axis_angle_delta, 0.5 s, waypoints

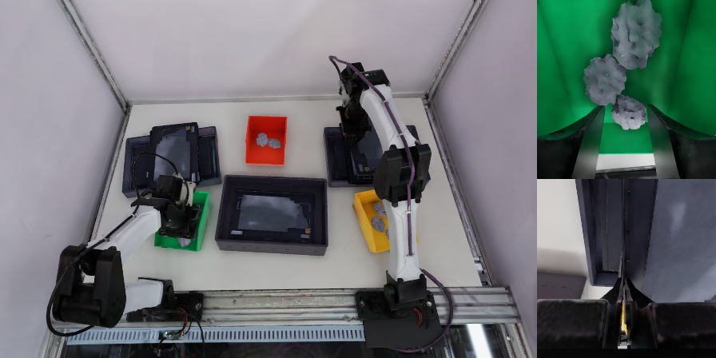R 454 -226 123, 17 1 -99, 9 -100 1, 2. L 207 279 22, 29 -4 -96, -14 -99 0, 51. Camera -174 -1 953, 52 3 -85, -1 -100 -3

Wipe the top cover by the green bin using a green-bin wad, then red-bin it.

right position: -0.1 0.1 0.4; rotation: 0.38 -0.92 -0.03 0.5; gripper: 0.0
left gripper: 4.8
